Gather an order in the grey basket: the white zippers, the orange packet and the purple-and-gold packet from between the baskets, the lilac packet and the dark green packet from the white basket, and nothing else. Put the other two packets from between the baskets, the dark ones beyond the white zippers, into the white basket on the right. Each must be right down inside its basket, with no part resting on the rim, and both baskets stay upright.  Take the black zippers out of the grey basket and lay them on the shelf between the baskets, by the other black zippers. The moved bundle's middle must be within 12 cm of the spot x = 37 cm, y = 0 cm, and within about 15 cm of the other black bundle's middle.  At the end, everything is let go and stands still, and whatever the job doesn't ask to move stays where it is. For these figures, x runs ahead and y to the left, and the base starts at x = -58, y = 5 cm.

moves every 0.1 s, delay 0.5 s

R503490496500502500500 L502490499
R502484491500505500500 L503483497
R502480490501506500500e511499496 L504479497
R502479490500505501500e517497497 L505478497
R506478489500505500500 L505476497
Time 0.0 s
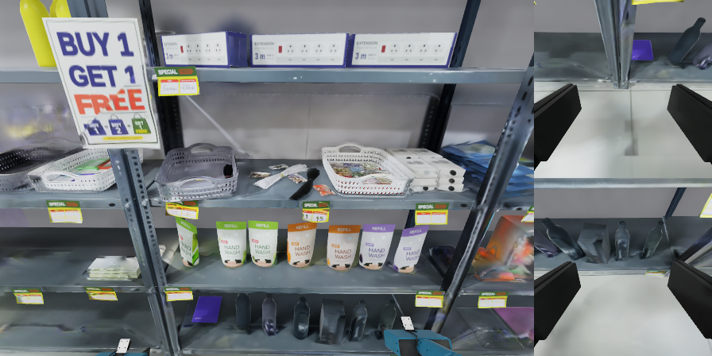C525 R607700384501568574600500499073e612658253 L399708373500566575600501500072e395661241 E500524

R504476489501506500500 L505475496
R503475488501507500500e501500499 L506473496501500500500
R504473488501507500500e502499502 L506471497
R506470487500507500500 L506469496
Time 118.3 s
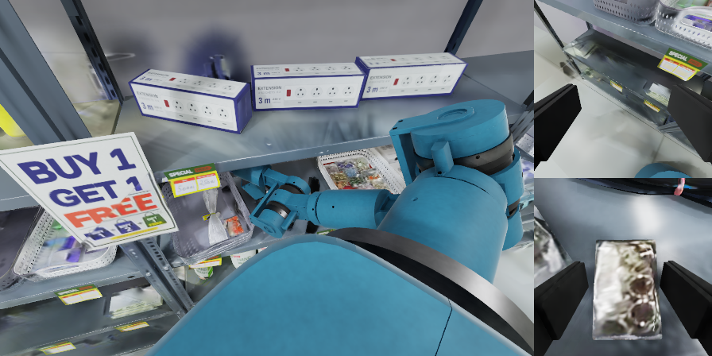C546 R504690411554584501501501400060e516626357 L357665261442562552567500575072e375636153 E451546

hold
R500499500
R500498500
R500498500500500500462
R500499500500500500462
R500500500500499500474
R499500500500499500480
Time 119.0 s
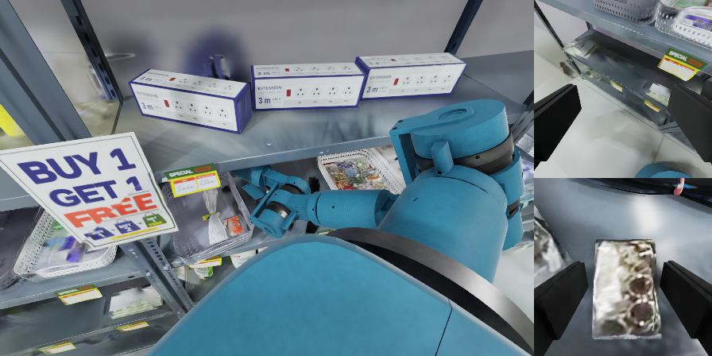C546 R504690411554584501501501400060e516626357 L357665261442562552567500575072e375636153 E451546

R500500500500500500481
R500499500500500500481
R500499500500500500481
R504491502500498497490
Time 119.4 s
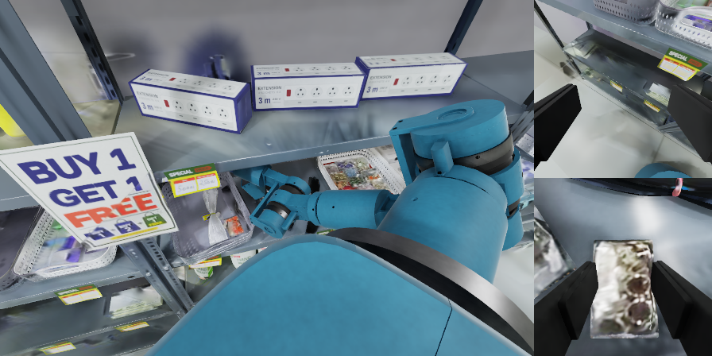C546 R504690411554584501501501400042e516626357 L357665261442562552567500575072e375636153 E451546

R507482504501495494490
R514469507502492490490
R520459510503490487490
R524459513504490486490
R526461515504490487490
R529468516504492489490
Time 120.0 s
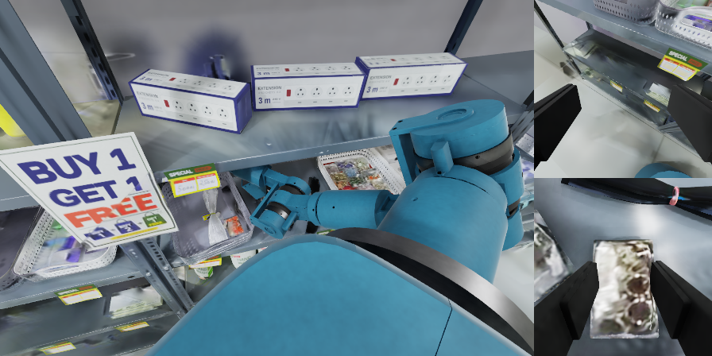C546 R506686411557582503504501400041e517626357 L357665261442562552567500575072e375636153 E451546

R530474517504494490490
R518487510502497494490
R506497502
hold
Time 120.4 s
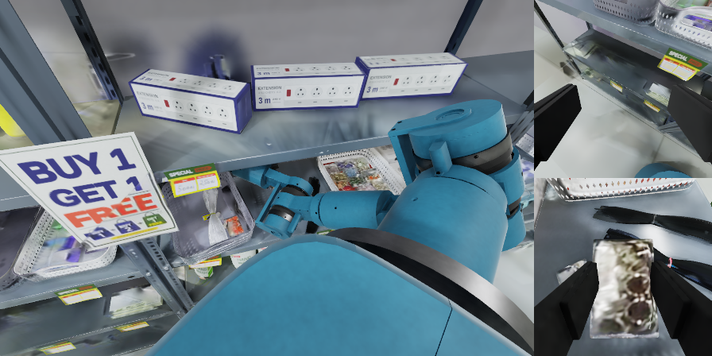C546 R515669416571569517520503402041e520627359 L357665261442562552567500575072e375636153 E451546

hold
hold
R505498503
R510496506500500499490
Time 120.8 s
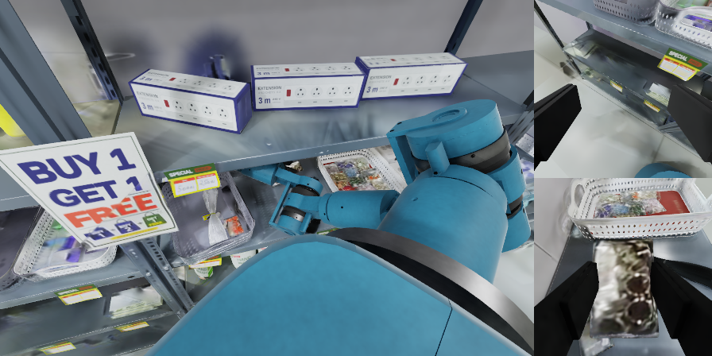C546 R523663421576561523525505403041e525629361 L357665261442562552567500574072e375636153 E451546

R512495508501500498490
R511496507501499498490
R512497507501499498490
R513499507
R513499507500500499490
R513499507500501498490
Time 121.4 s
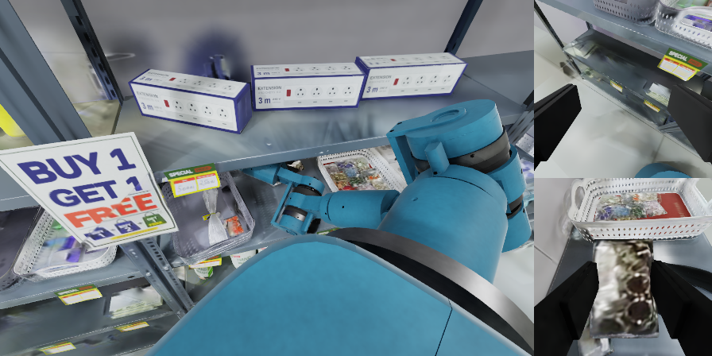C546 R526662422577560523526504403041e528629362 L357665261442562552567500575072e375636153 E451546

R513499507
R512499507
R512499507
R512499506501500499490
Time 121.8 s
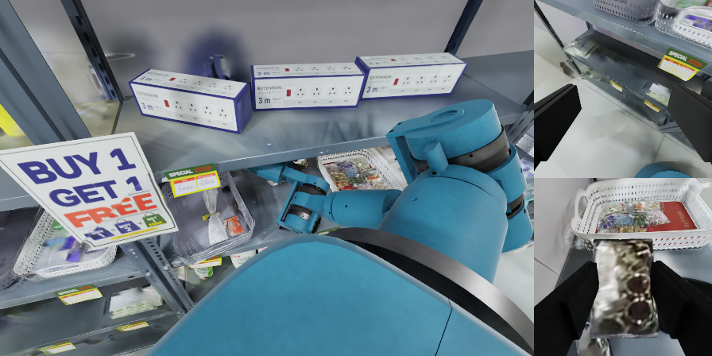C546 R531661424578558524527504404041e531630363 L357665261442562552567500575072e375636153 E451546

R513499506
R513499506
R513499507
R513500507
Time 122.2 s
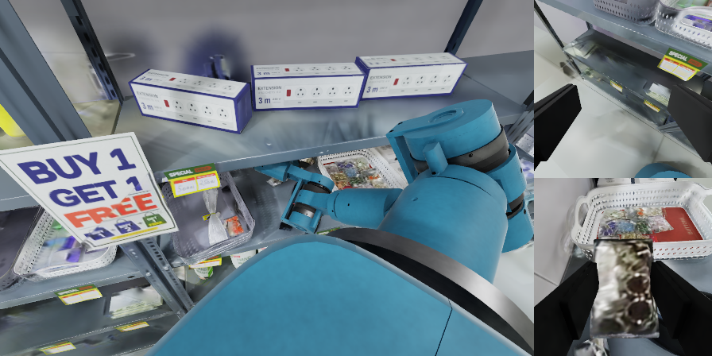C546 R536660427579557524526504404041e534630365 L357665261442562552567500575072e375636153 E451546

R513500506
R513500506
R514500506
R513499506
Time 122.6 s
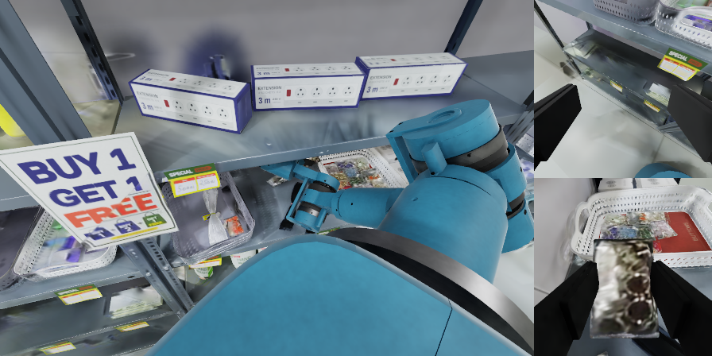C546 R542660430579556524526505404041e539630366 L357665261442562552567500575072e375636153 E451546

R513499506
R513500506
R513501505
R513500505
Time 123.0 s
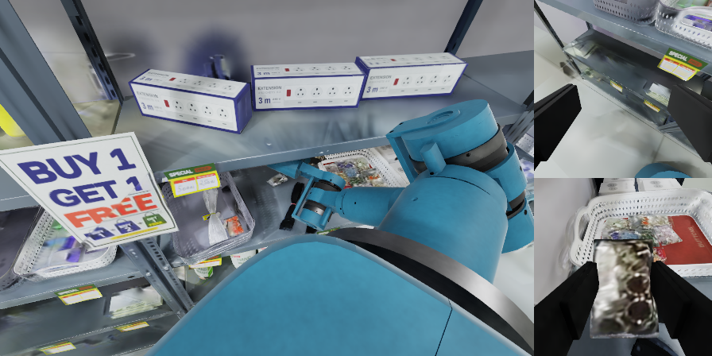C546 R546660433579556524526505404041e542631367 L357665261442562552567500575072e375636153 E451546

R513500506
R514500506
R514500505
R513501505
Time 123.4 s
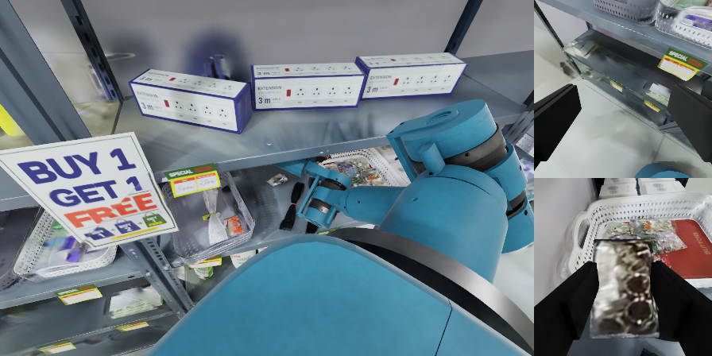C546 R552660435579556524526505404041e547631369 L357665261442562552567500575072e375636153 E451546

R513502505499500501490
R513502505
R513502506500500502490
R513502505
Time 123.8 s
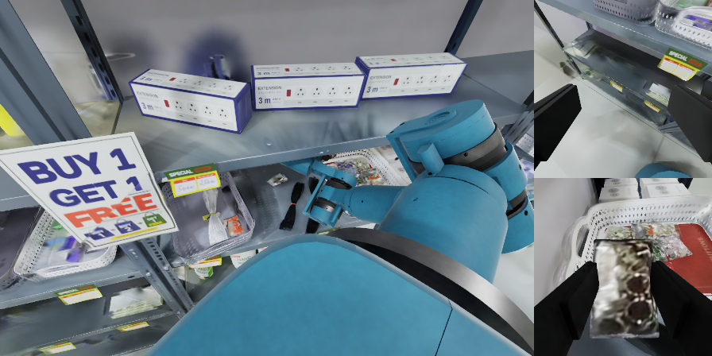C546 R557660438579556524526505404041e551631369 L357665261442562552567500575072e375636153 E451546

R513503505499500502490
R512505506499500503490
R512506506499500504490
R511506505499500504490
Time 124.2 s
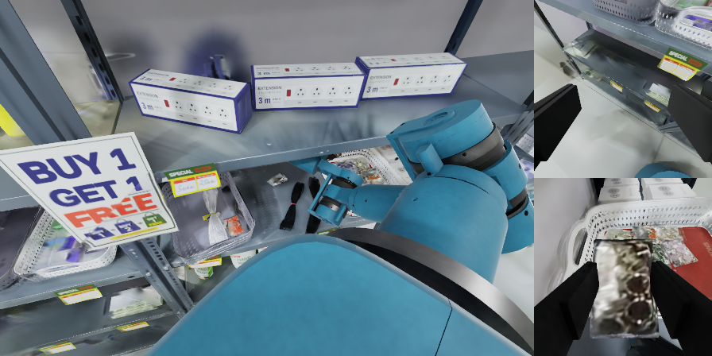C546 R562661440578557524526505404041e555631370 L357665261442562552567500575072e375636153 E451546

R510507505499500504490e506502498
R509509505499500505490e505502498
R509511504499500505490
R509510505499500505490
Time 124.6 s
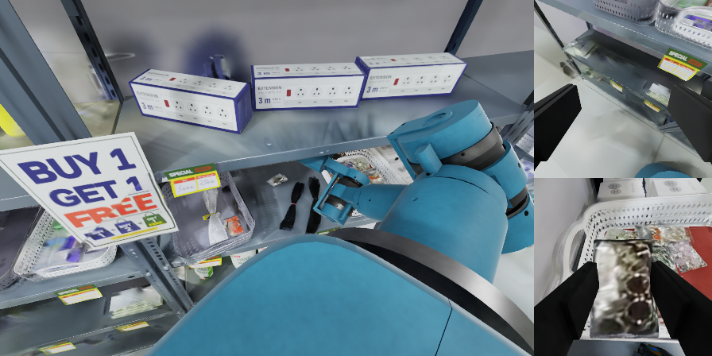C546 R568664442575561524527505404041e560631370 L357665261442562552567500575072e375636153 E451546

R507510505498500506490
R506511504498500506490
R506512504499500506490
R506511504499500506490
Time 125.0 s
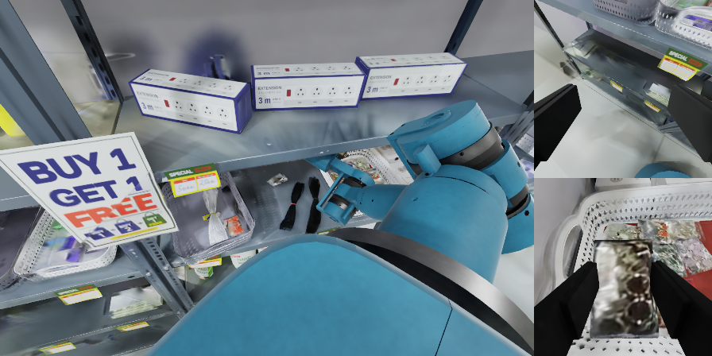C546 R572667445571567523526505404041e563632370 L357665261442562552567500575072e375636153 E451546

R505512504498500506490
R504512504498500506490
R503511503499500506490
R503510502499500505490
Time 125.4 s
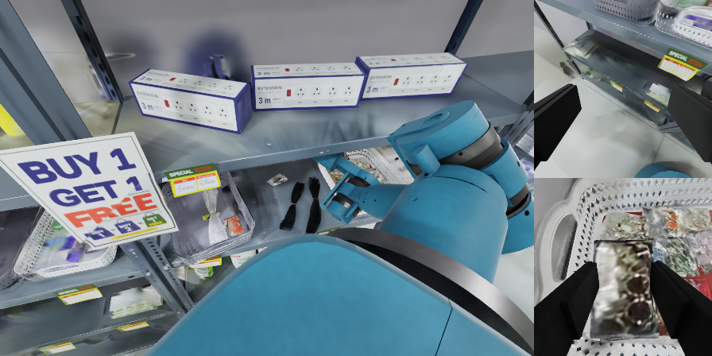C546 R575673447564573522526505404041e567632370 L357665261442562552567500575072e375636153 E451546

R503508502499500504490
R501507502499500504490
R501508501499500504490
R501507501499500504490
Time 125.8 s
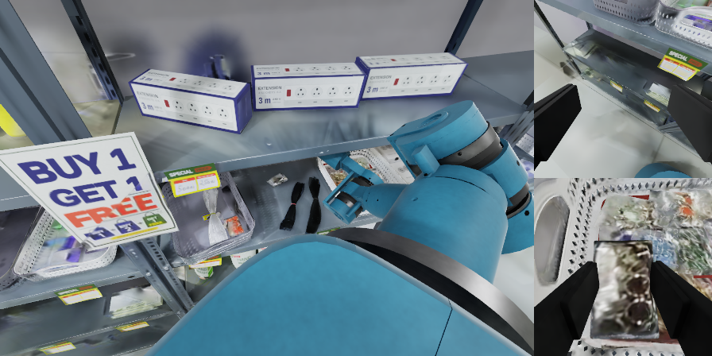C546 R576678448557579520526506404041e569632370 L357665261442562552567500575072e375636153 E451546

R501506501499500503490
R501505502499500503490
R501505501
R501504501500500502490
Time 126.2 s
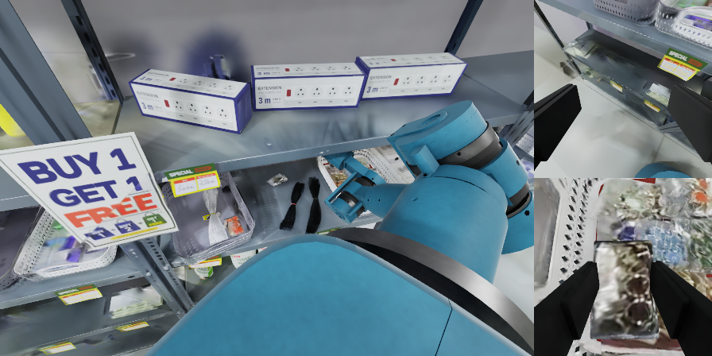C546 R576681449552583520526506404041e571632370 L357665261442562552567500575072e375636153 E451546

R500503501
R500501500500500501520
R500499500500500500520
R501499500500500500513
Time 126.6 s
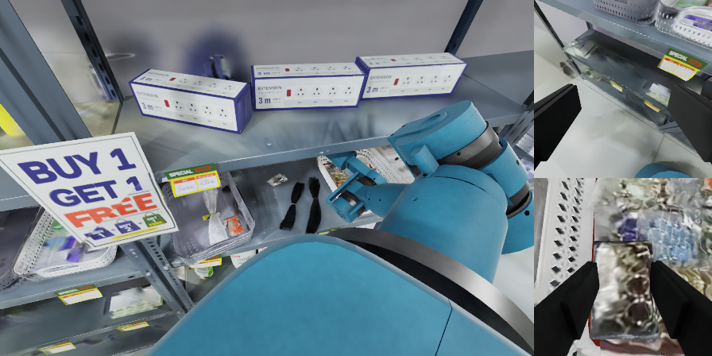C546 R577683450549585519526506404041e572632370 L357665261442562552567500574072e375636153 E451546

hold
hold
hold
R503493495499499497500
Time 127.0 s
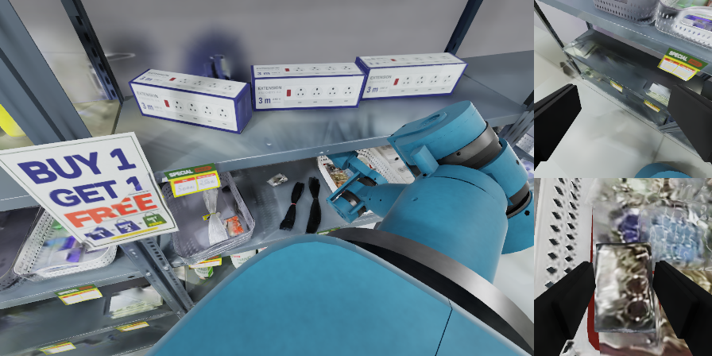C546 R577685450547586518526506404054e572632369 L357665261442562552567500575072e375636153 E451546

R506487490498499494500
R504492494499500496500
R500498499
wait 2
R504498495500499499500
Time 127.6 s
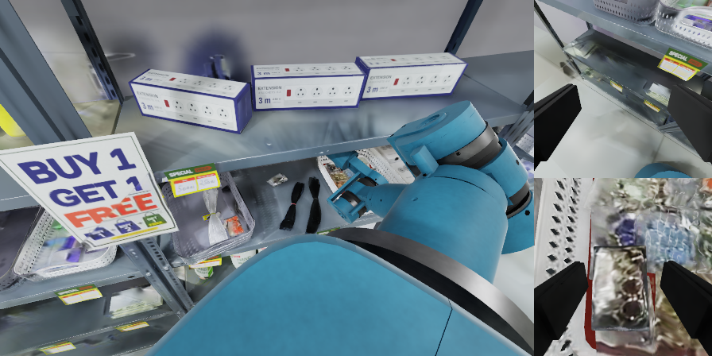C546 R578683448549585518527505404060e573632369 L357665261442562552567500575072e375636153 E451546

R507496490500498498500
R507497488500497498500
R507499488500497499500
R508500488499498499500
R508501488499498499500
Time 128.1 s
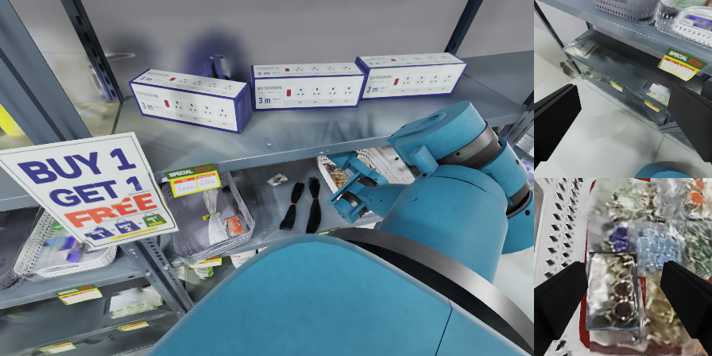C546 R578681447552584517527503404060e573633369 L357665261442562552567500575072e375636153 E451546

R508501489500497500500
R508501488
R508501487500498500500
R508501488
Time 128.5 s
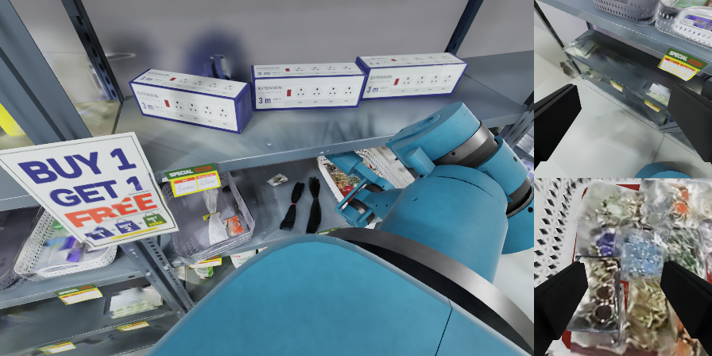C546 R581680442553583519531503405060e578635365 L357665261442562552567500574072e375636153 E451546

R508501488500498500500
R508501488
R508501488
R508500488499499500500
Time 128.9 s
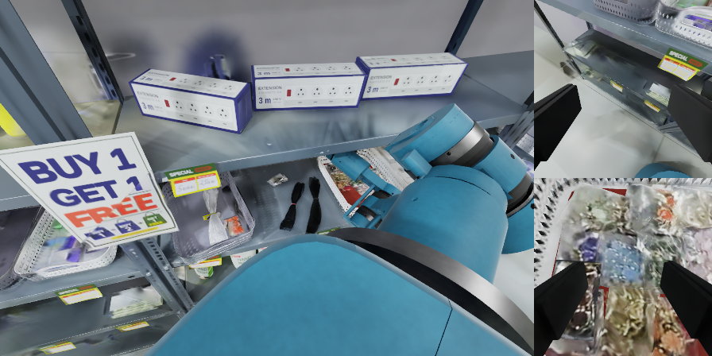C546 R585680437552583521534503406060e584637360 L357665261442562552567500575072e375636153 E451546

R507500488
R507500488
R508500488
R508500488500499500500
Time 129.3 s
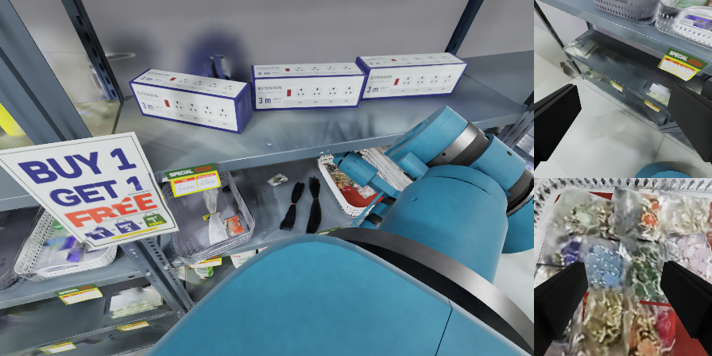C546 R589680432552582523536503407060e589639356 L357665261442562552567500574072e375636153 E451546

R507500489
R505500492
R504500493
R504500493
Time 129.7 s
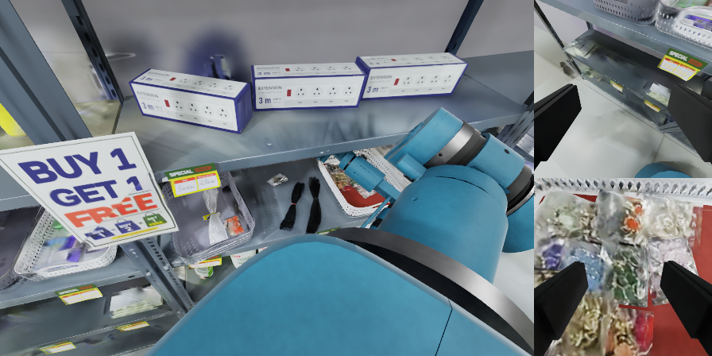C546 R591680427552583522537502407060e593640352 L357665261442562552567500575072e375636153 E451546

R504500493
R504500493
R504500493
R503500494500499500500
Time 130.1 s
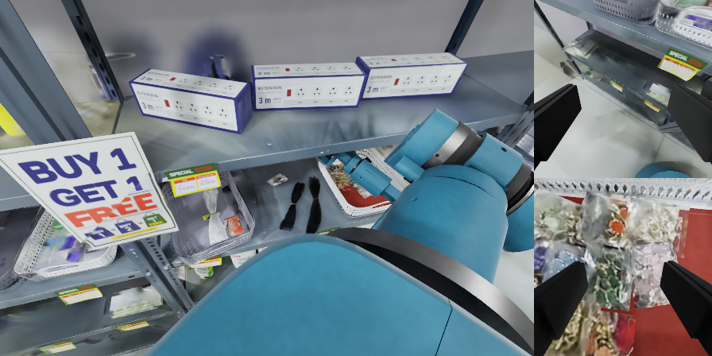C546 R593680424551583523538502407060e595640349 L357665261442562552567500575072e375636153 E451546

R503500495
R503500496
R503500496
R502500496
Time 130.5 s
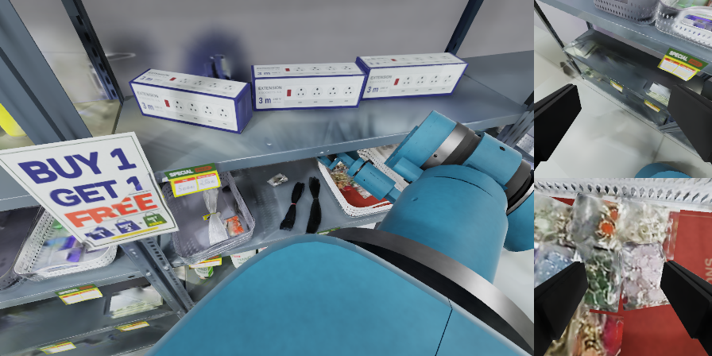C546 R595680421551583523538502408060e597641346 L357665261442562552567500575072e375636153 E451546

R502500496
R502500497
R502500497
R501500497
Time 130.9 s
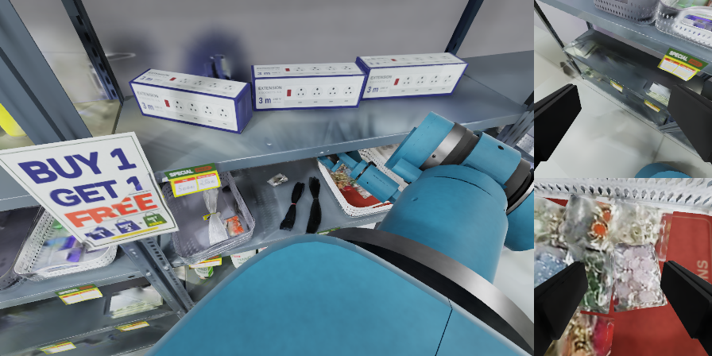C546 R596680419551583523539502408060e599641344 L357665261442562552567500575072e375636153 E451546

R501500498
R501500498
R501500498
R501500497499500500500
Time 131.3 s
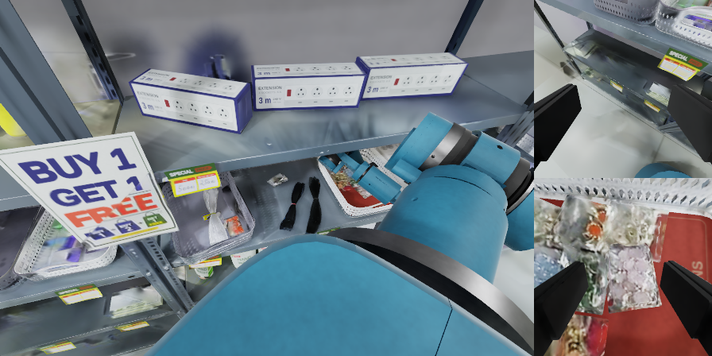C546 R597680418551583523539502408060e600641343 L357665261442562552567500575072e375636153 E451546

R502500497
R502500498
R501500498
R501500498
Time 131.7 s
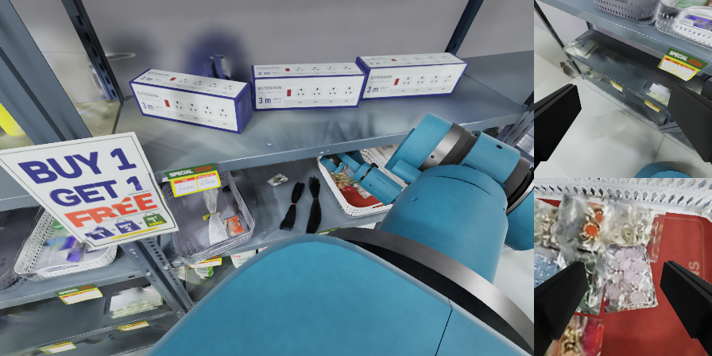C546 R598680417551583523539502408060e601641342 L357665261442562552567500575072e375636153 E451546

R501500498
R501500498
hold
hold
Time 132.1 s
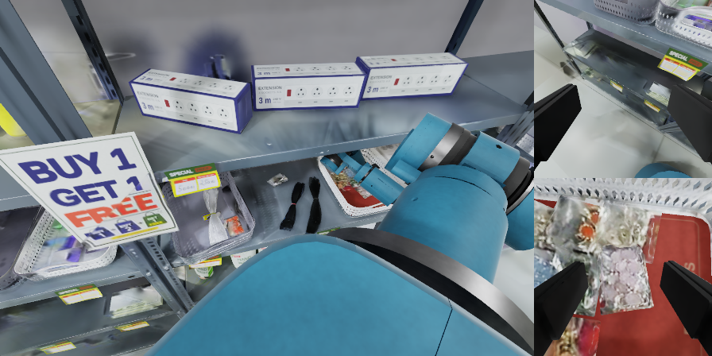C546 R598680416551583523539502408060e601641342 L357665261442562552567500575072e375636153 E451546

hold
hold
R500501500500499501500
R500502500500498501500
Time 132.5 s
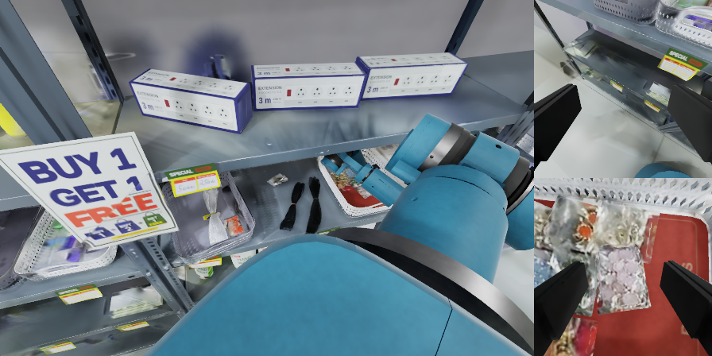C546 R599680415551583523539501408060e602641341 L357665261442562552567500575072e375636153 E451546

R500502500
R500502500500498500500
R500502500500497500500
R501502500
R500502500
R500502500500498500500
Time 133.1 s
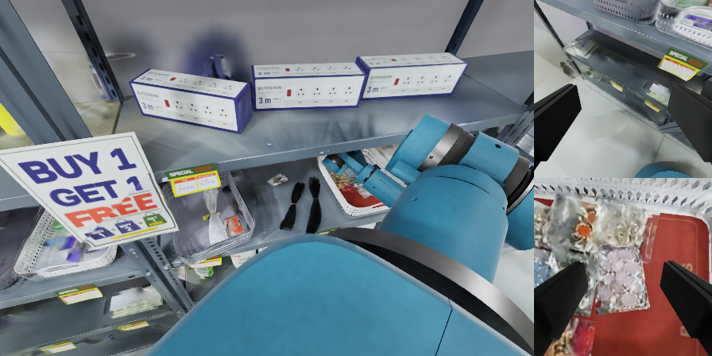C546 R599681415550583523540502408060e603641340 L357665261442562552567500575072e375636153 E451546

R500502500
R500503500500498500500
R500502500500497500500
R500502500
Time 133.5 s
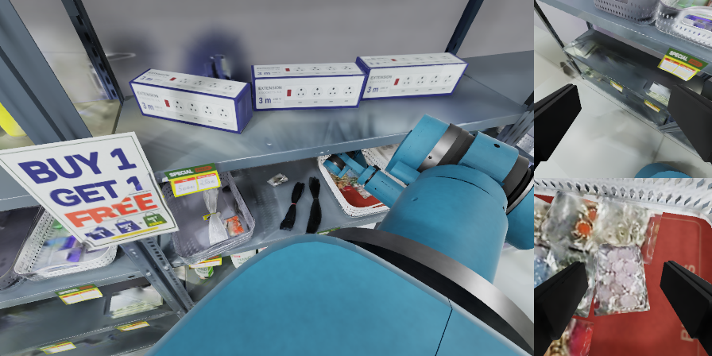C546 R599681415550583525542502409060e604641339 L357665261442562552567500575072e375636153 E451546

hold
R500502500500498501500
R500502500
R501502500500498500500
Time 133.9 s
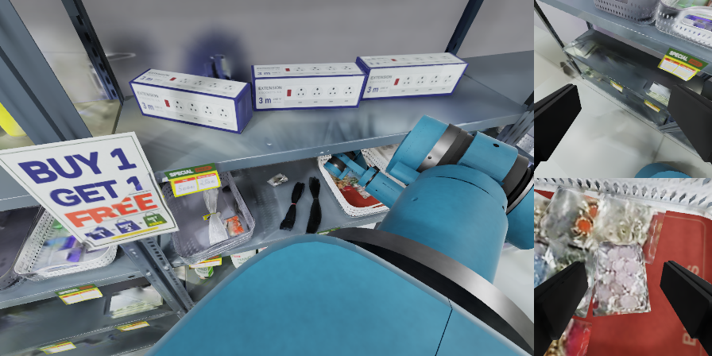C546 R599683415549583526545502411060e605641338 L357665261442562552567500575072e375636153 E451546

R500503500500497500500
R500502500
R500502500
R500502500
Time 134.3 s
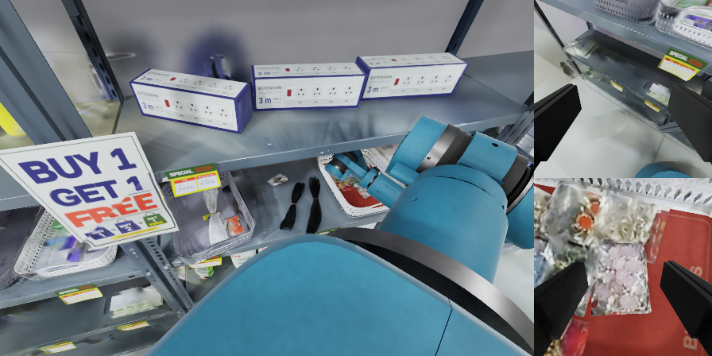C546 R599683415548583527547502412060e606640337 L357665261442562552567500574072e375636153 E451546

R500502500
R500502500
R500502500
R500502500
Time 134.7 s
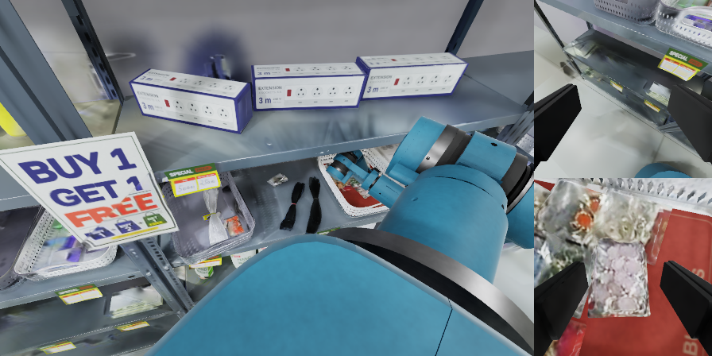C546 R599684415548583529549502413060e607640336 L357665261442562552567500575072e375636153 E451546

R500502500
R500502500
R499503500
R500503500
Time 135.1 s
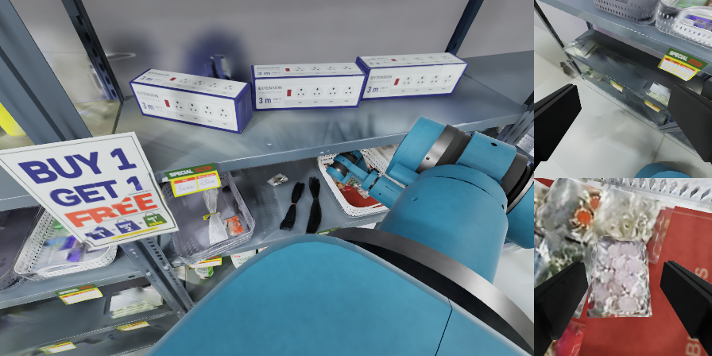C546 R599685415547583529549502413060e607640336 L357665261442562552567500575072e375636153 E451546

R500502500
R500502500
R500502501
R500502500
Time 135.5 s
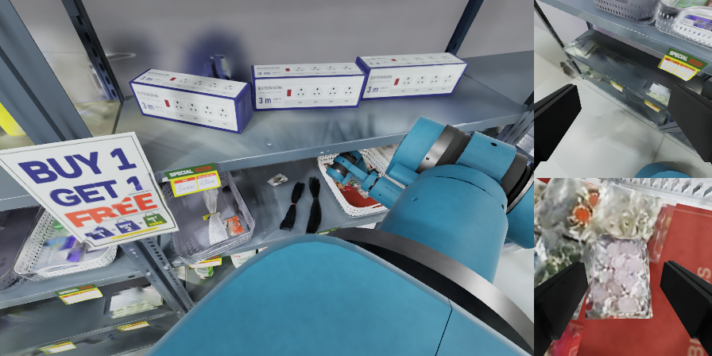C546 R599686415548583529549502413060e607640336 L357665261442562552567500575072e375636153 E451546

hold
R500501500
R500502500
hold
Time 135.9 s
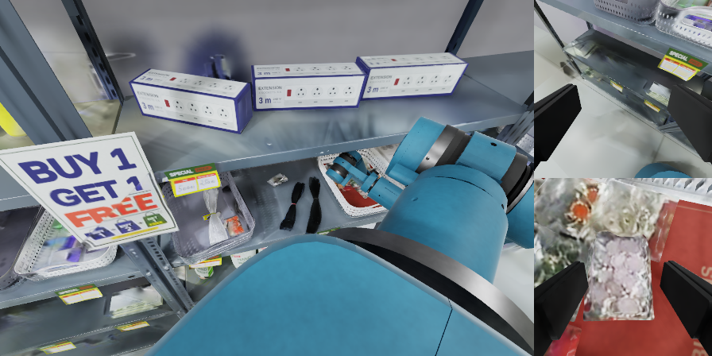C546 R599687415548583529550501413060e607641336 L357665261442562552567500575072e375636153 E451546

R500502500
R500502500
hold
hold
hold
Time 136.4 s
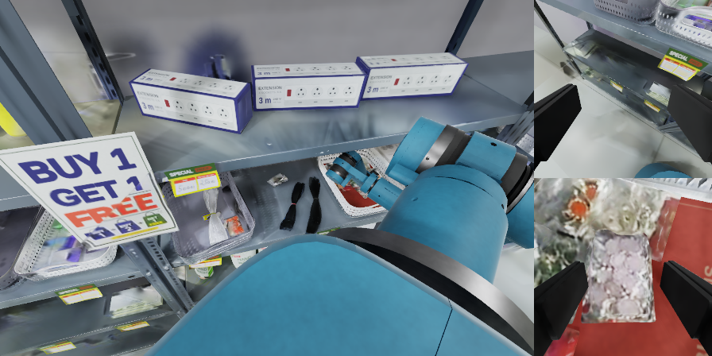C546 R599688415547583529550502413060e607641335 L357665261442562552567500575072e375636153 E451546

hold
hold
hold
R500499500
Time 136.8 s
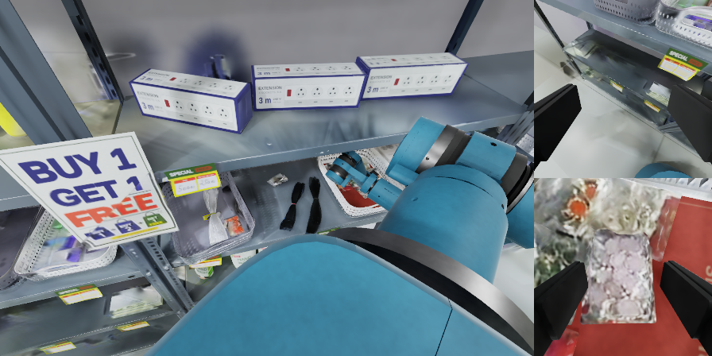C546 R599688416548583529550502413060e606641335 L357665261442562552567500575072e375636153 E451546

R500499500500500500460
R500500500500500500460
R499500500500500500466
R500500500500500500477
R500500500500500500479
R500500500500500500480
R500499501500500500480
R494491500502499498490
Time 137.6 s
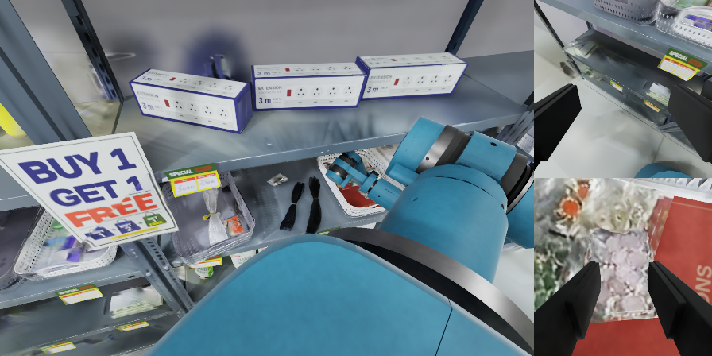C546 R599688415548583529549501413037e606641335 L357665261442562552567500575072e375636153 E451546

R489483500503499495490
R480472500505497492490
R472463500507496490490
R466464500507494490490
R463466500507493491490
R467474499505493493490
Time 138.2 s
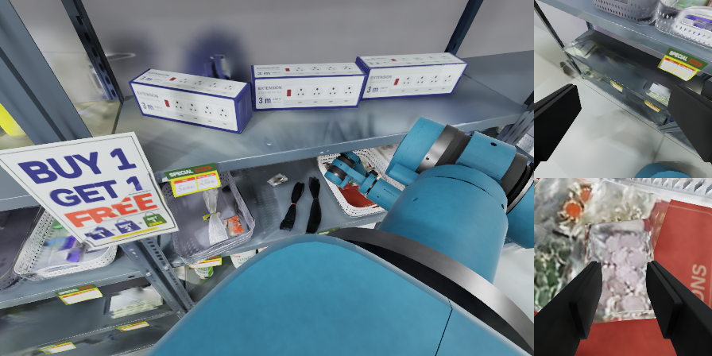C546 R598686415550581530550501413035e605641336 L357665261442562552567500574072e375636153 E451546

R473482499503494495490
R486491500502497498490
R495498500
hold
